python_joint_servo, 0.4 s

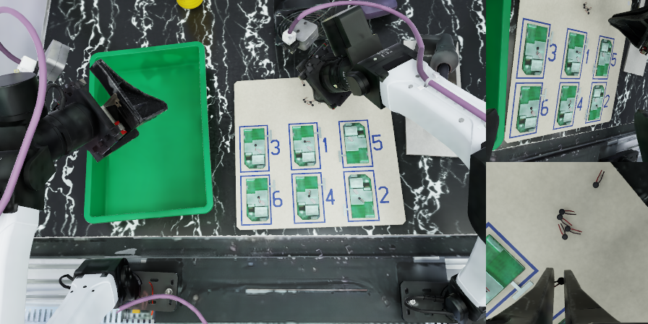R joints 29 111 80 -26 -13 -18, 385 -59 76, 35 44 -82, 78 -63 -1, 5. L joints 4 56 60 -47 28 -36, 258 228 257, 68 -41 -61, 19 -71 68, 87. Camera 3 11 850, 29 9 -95, 4 -100 -8
right.servo_j([0.508, 1.940, 1.388, -0.460, -0.222, -0.313])
right.gripper.move(0.005)
left.servo_j([0.077, 0.985, 1.050, -0.826, 0.485, -0.628])
left.gripper.move(0.087)

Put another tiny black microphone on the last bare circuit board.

right.servo_j([0.471, 1.706, 1.115, -0.352, -0.233, -0.353])
right.gripper.move(0.001)
left.gripper.move(0.088)
